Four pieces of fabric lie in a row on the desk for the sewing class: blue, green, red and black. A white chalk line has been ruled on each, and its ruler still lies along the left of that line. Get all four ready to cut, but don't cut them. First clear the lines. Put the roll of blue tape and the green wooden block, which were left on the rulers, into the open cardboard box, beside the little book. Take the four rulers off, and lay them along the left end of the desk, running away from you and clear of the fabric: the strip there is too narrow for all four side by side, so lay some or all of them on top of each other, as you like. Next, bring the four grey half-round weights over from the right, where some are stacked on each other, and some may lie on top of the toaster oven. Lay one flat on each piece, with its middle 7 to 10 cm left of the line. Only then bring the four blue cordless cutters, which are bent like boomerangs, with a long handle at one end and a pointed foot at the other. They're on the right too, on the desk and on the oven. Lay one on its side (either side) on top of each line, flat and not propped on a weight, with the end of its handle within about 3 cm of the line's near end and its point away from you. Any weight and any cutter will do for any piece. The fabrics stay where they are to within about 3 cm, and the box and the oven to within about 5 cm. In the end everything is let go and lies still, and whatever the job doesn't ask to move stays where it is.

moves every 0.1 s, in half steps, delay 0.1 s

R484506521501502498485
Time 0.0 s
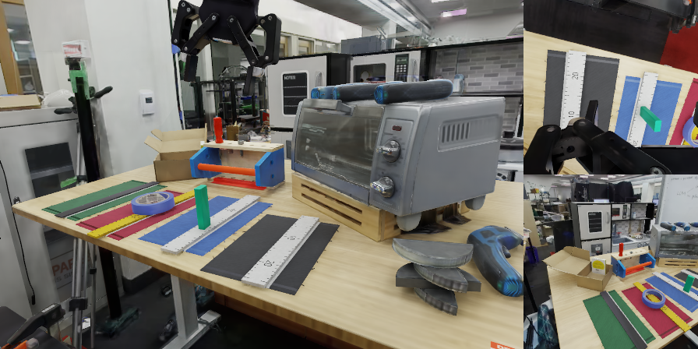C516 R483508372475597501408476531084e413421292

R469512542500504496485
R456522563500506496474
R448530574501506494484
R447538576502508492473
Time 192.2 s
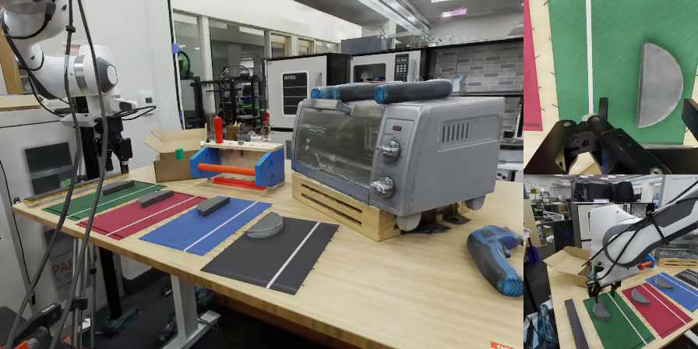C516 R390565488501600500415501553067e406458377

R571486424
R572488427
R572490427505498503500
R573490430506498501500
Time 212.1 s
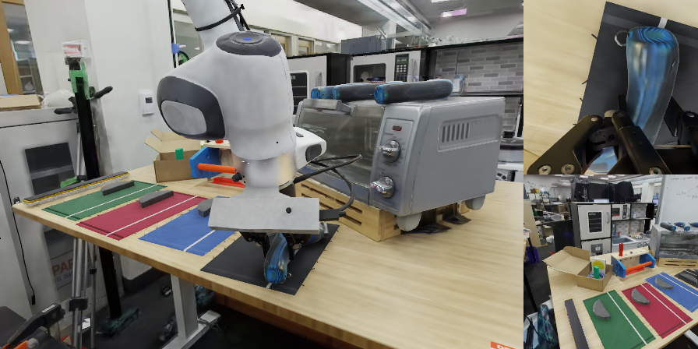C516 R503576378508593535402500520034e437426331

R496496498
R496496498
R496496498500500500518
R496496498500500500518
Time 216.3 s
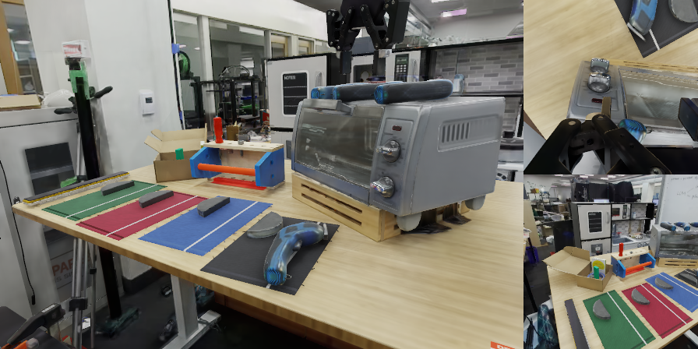C516 R542504394501600509447493585062e440425326

R605486532486532502500
R597492530487528500500
R585494527487524500500
R562498519489520499500
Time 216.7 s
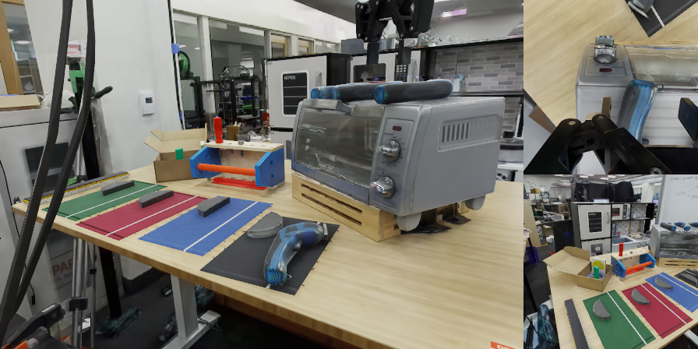C516 R553501398500600506457495590062e449431332

R552496516491518500500
R545496513491516500500
R541494512492514498500
R539496511492514498500
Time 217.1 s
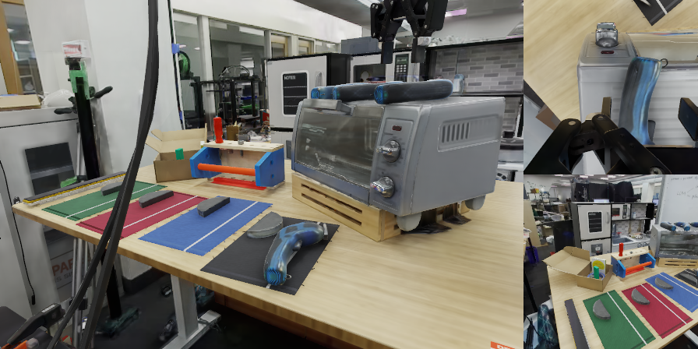C516 R560501400500600503462497592062e457437337

R535498511494514499500
R533500510494514499500
R533500510494514499500
R530500511494514499500
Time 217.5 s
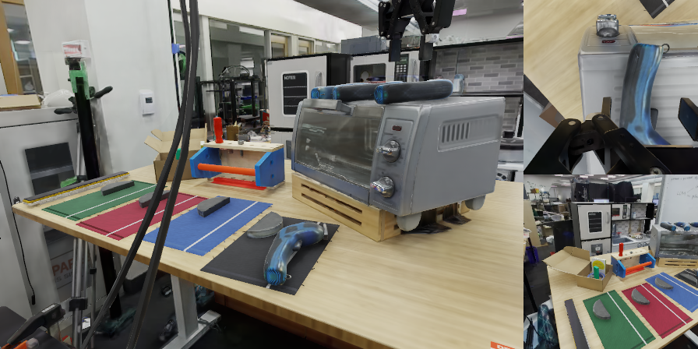C516 R563500401500600502464498593062e461441340

R524500510494512499500
R518502509496510500500
R512502507496510500500
R511502506496510498500
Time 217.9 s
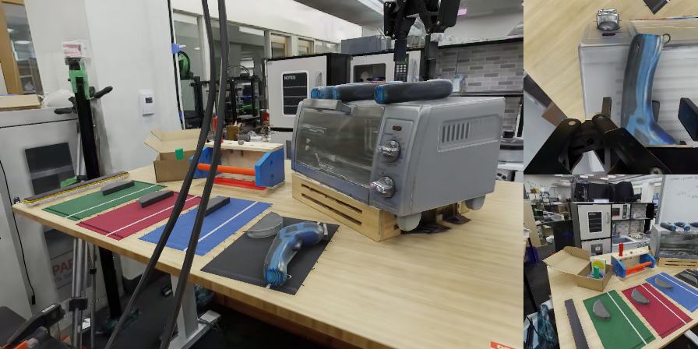C516 R566500402499600502465498594062e463444341

R509502505496510498500
R507502504496510498500
R505502503496508500500
R504502502496504500500
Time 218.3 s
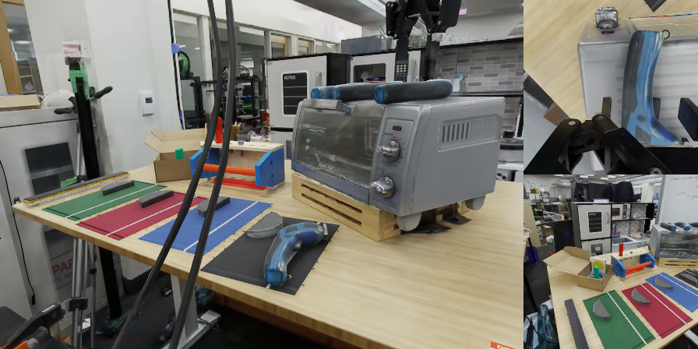C516 R566500402500600501467499594062e464445342

R503502504
hold
hold
hold
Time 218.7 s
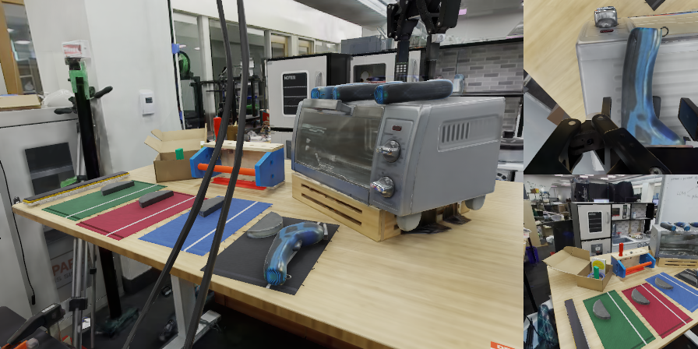C516 R567500403500600500469500595062e465447343

R500498496
R500498496
R499500497
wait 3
R499522497500502500500
R502542496500504500500
R502542496
R504548500
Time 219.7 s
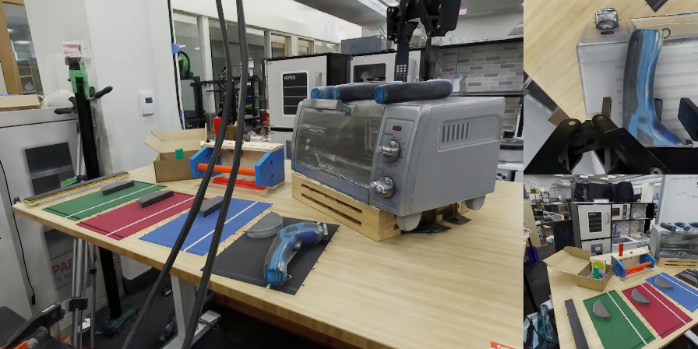C516 R567502403499600499469500595062e465447343

R504546500
R504544502502504496500
R501538503
R501532503
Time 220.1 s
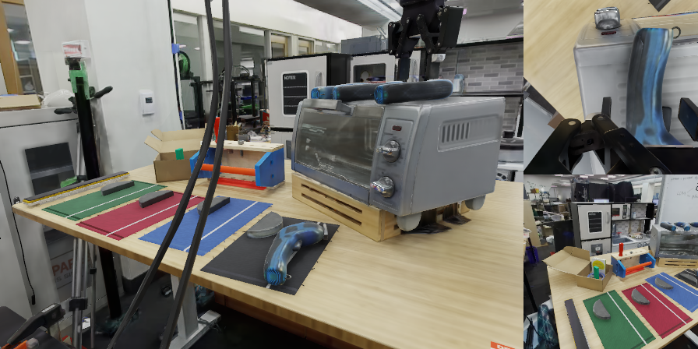C516 R567509402498600499470501595062e465447343

R501528503
R499524502
R499524502
R499522502
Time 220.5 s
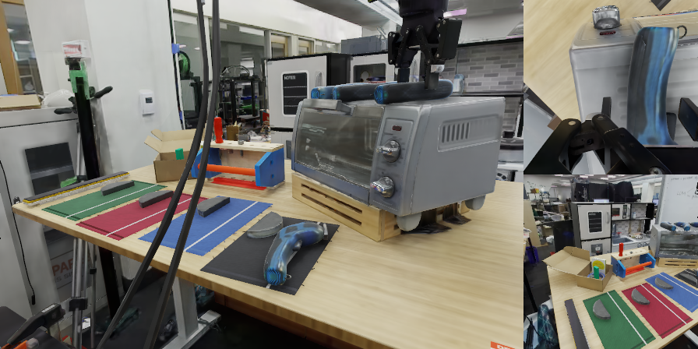C516 R567512402498600499470501596062e465447343

R499520502
R499512502
R499508502
R499504502
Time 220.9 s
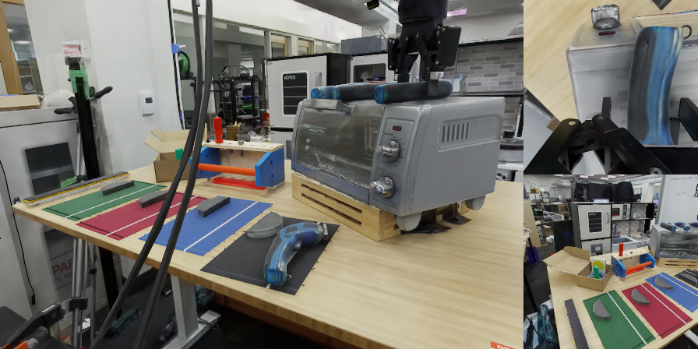C516 R567515402498600499470501596062e465447343

hold
hold
hold
R496502500
R494500499
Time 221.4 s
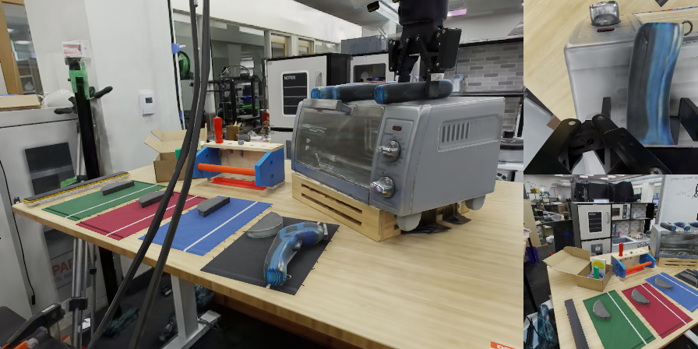C516 R568515403499600499471501596062e465447343

R493496496
R495496497
R498498499
R500500500
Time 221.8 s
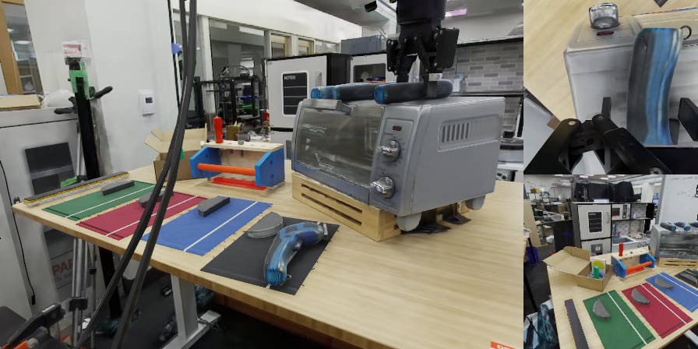C516 R567515403500600500471500596062e464445343

hold
R504502502
hold
hold
R504502502501500498460
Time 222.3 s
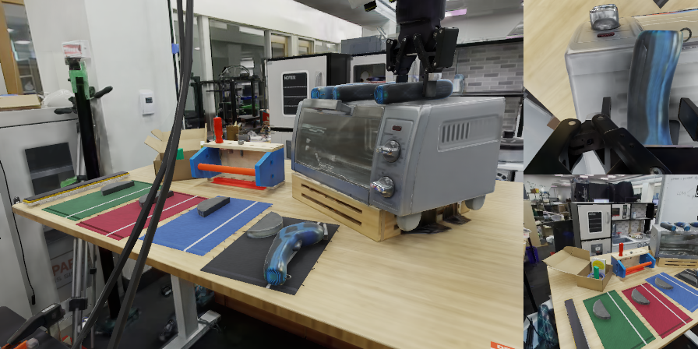C516 R567515402500600500471500596062e463445343

R504502502501500498460
R502502501500500500460
R500502500500500500460
R500500500500500500461
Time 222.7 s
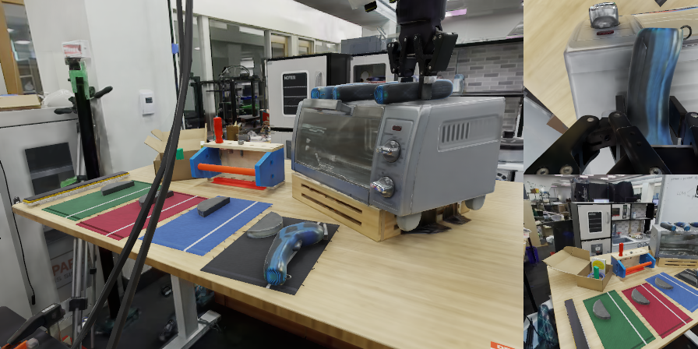C516 R567515403500600500471500596037e463445343

R500500500500500500466
R500500500500500500466
R500500500500500500466
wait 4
R498484499
R498466499
R480444494500496500490
R463422489500494500490
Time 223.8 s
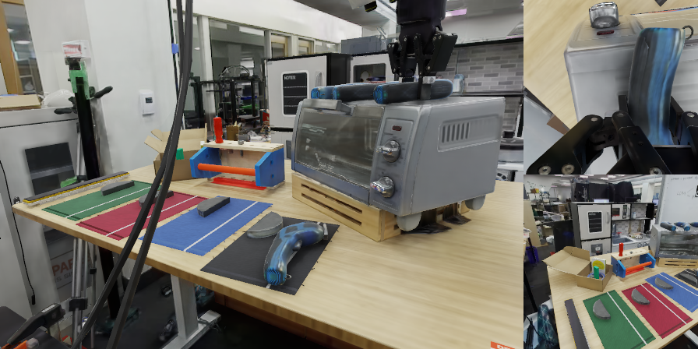C516 R567515403500600500471500596034e463445343

R437420478499492502490
R415428469499490502490
R400450459496488503490
R389468453496488503490
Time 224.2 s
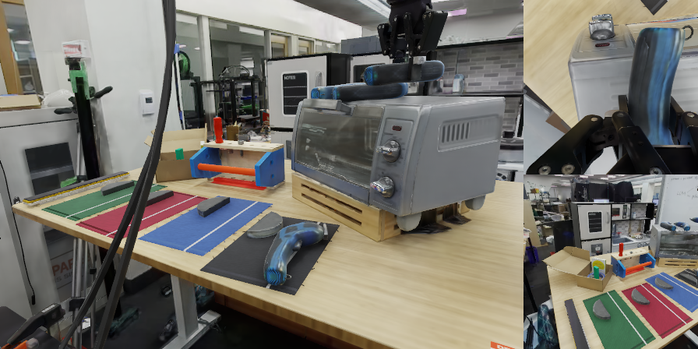C516 R561506402501600501470499595034e458439340

R387482452497486501490
R391490454500486500490
R393494455501486498490
R393494455501484498490
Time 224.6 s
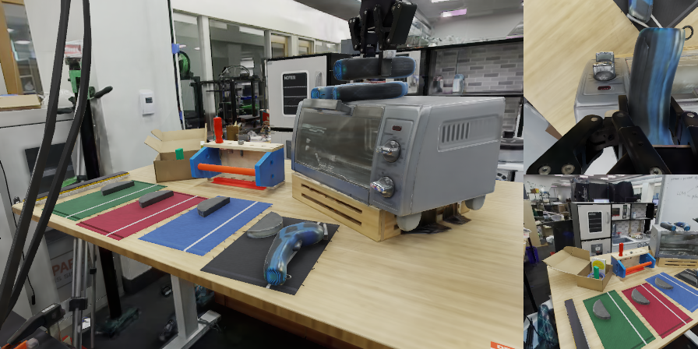C516 R548504398499600499466500594034e448431334

R393492458502484496490
R393492462502482496490
R396492466503482495490
R397492468503482495490
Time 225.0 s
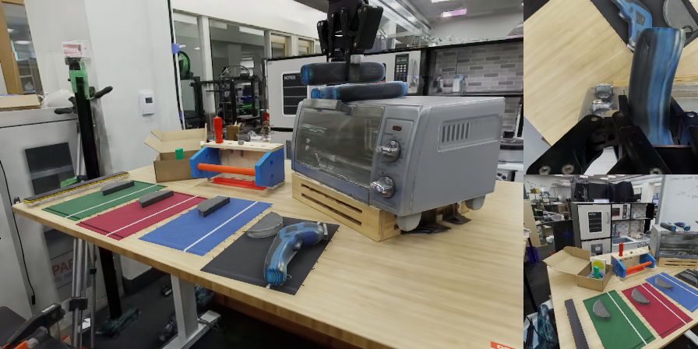C516 R532506392497600498462500592034e436424325

R397496473503480495490
R399500477503480495490
R402508485503482495490
R408514490503482495490
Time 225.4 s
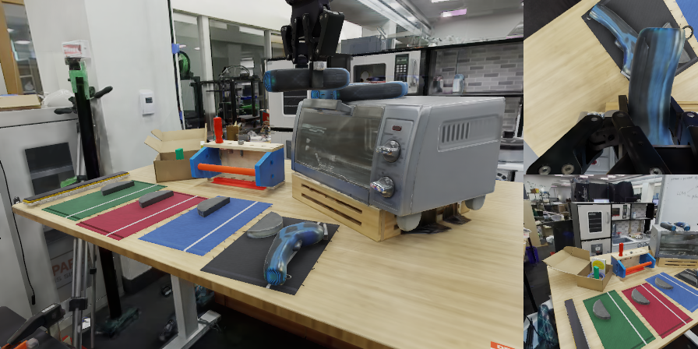C516 R516508389497600499456500590034e426421316

R418526502503482495490
R426536511501482494490
R436546518501484494490
R443552522501484494490
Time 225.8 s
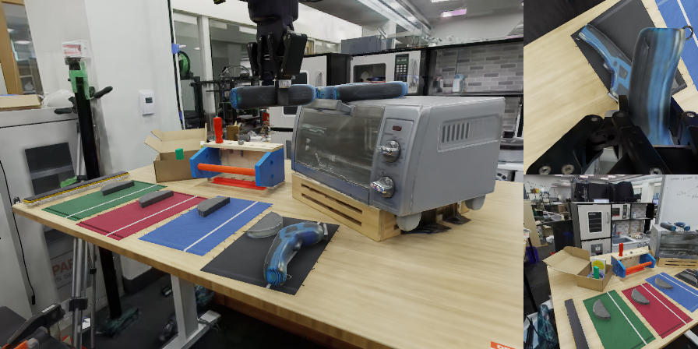C516 R503514389497600499449499586034e420420311

R449556523501486494490
R451556524503486495490
R452554527503486495490
R453554530503488495490
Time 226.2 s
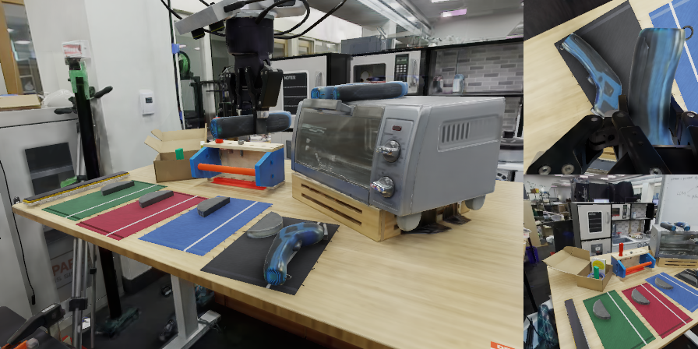C516 R494526392497600498443500582034e419420311

R454556532503488495490
R455558535503488495490
R458560537503490495490
R459564539502490496490
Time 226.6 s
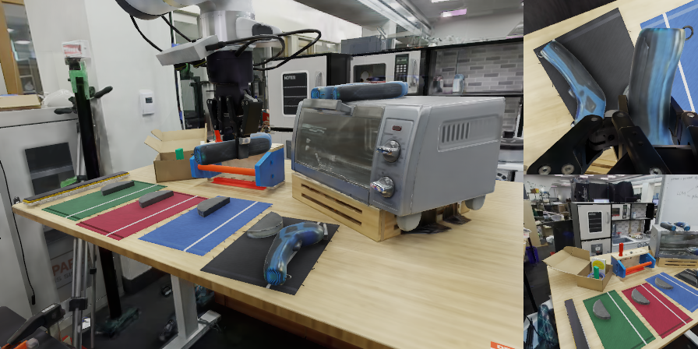C516 R485537395499600499438500578034e418420312

R461566540504490497490
R461568540504490497490
R463570540503492499490
R463570540503492499490
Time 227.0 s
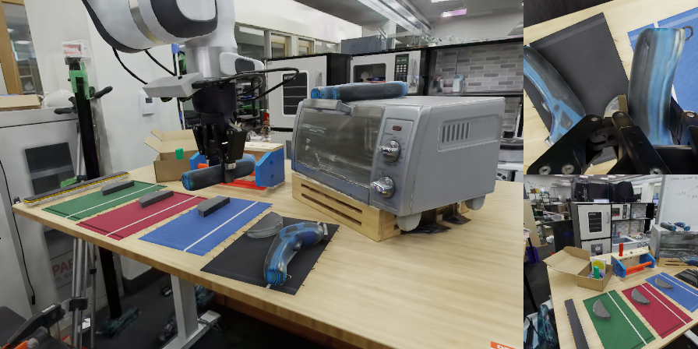C516 R478548398500600499434501575034e420420316

R468572540503494499490
R471574539503494499490
R482552534
R490548531
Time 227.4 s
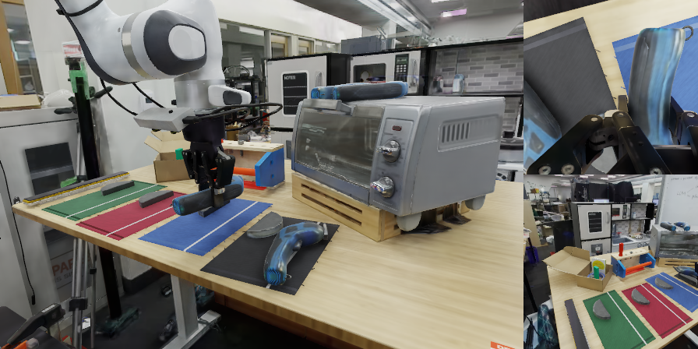C516 R472561401500600499431501572034e424421323

R496542529503496499490
R499540529
R498532526
R500528525
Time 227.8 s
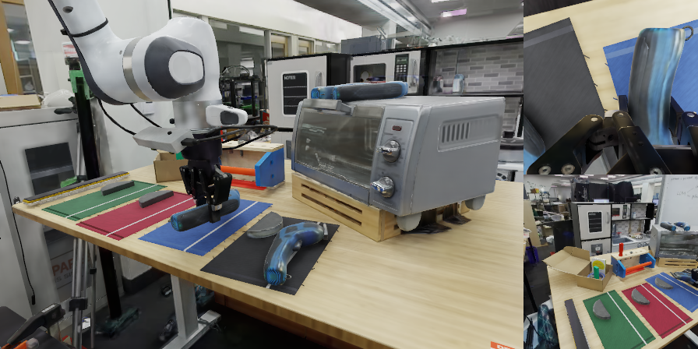C516 R470567402499600499430500571034e427423329

R504522522
R506518523
R507514522
R507510522
